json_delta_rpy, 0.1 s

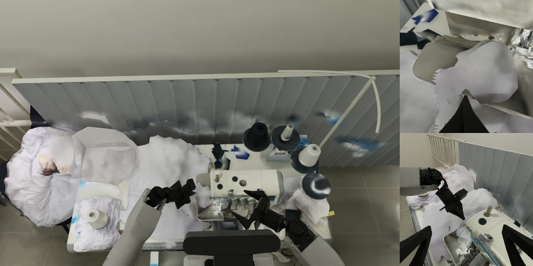R 351 -84 236, 56 80 -23, 82 -57 1, 89. L 457 94 20, 25 -69 -68, -94 -34 0, 0. Camera 66 53 1250, 49 0 -87, -2 -100 -1

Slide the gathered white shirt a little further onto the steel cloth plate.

{"right": {"grip": 1.00}, "left": {"position": {"x": -0.5, "y": -0.1, "z": 2.2}}}
